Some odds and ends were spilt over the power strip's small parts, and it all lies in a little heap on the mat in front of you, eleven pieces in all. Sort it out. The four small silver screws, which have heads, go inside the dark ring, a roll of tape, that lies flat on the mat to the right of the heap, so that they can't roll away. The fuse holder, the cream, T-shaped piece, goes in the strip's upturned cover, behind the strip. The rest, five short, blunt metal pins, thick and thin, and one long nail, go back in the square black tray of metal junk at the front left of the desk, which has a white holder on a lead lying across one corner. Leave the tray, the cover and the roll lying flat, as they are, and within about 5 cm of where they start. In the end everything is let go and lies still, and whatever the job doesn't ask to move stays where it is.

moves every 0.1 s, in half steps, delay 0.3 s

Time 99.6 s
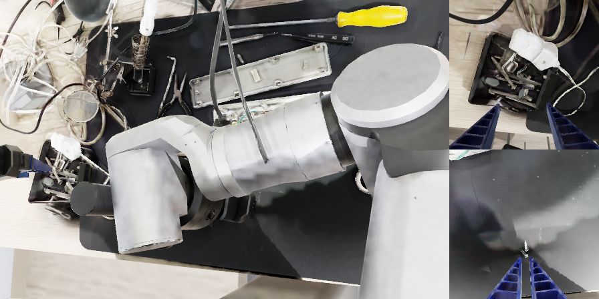C567 R440666247500600500599500484012e503585261 L341651262500600500599500515059e326531223

hold
hold
hold
hold
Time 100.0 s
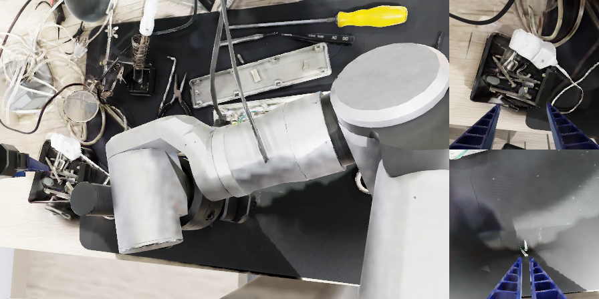C567 R440666247500600500599500484012e503585261 L341649262500600500599500514059e327530223

R502512499
R503526501
R502528499
R499524498
R497518497
R499514498
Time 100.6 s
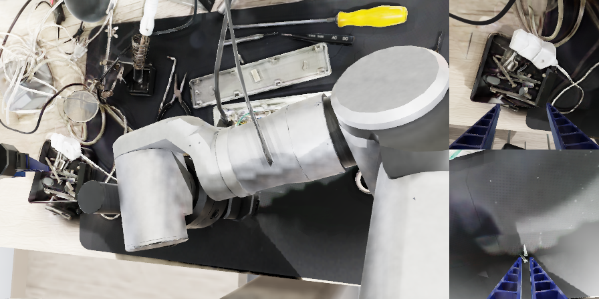C567 R440669248500600500599500484012e503586261 L341649262500600500599500514059e327530223

R499510496
R499506496
R497504497500500500495
R497502499500500500495
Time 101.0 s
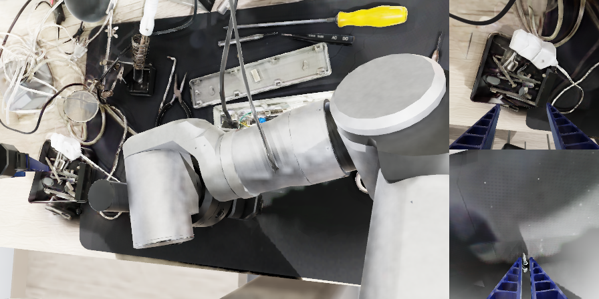C567 R441672248500600500599500484012e503587260 L341649262500600500599500514059e327530223

R497500497500500500495
hold
hold
hold
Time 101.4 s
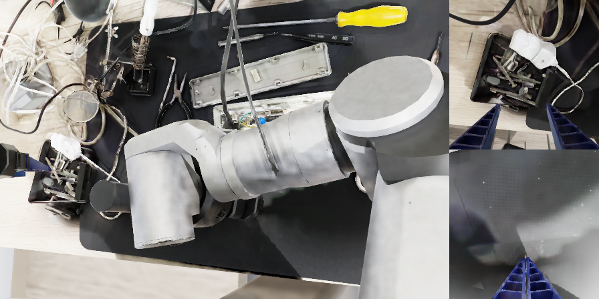C567 R440673248501600500599499483003e503587260 L341649262500600500599500514059e327530223

hold
R500492500
R500482500
R498460501
R499442504
R497460505
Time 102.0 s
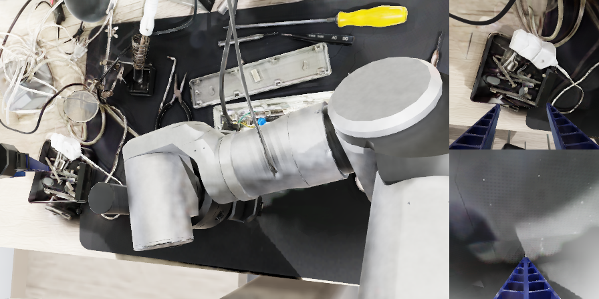C567 R440672247501600500599499484001e503587260 L341649262500600500599500514059e327530223

R499488504
R503498501
hold
hold
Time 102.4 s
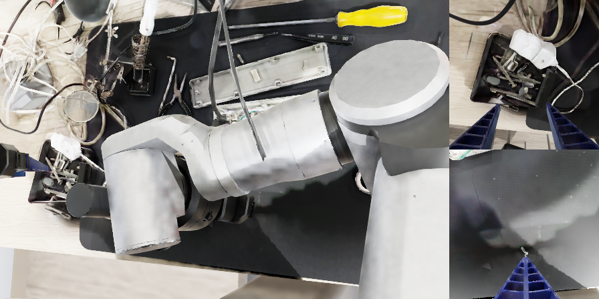C567 R440664247500600500599500484001e504584262 L341649262500600500599500514059e327530223

R523500507
R548500511
R560500509
R562498509
R563500510
R563500510
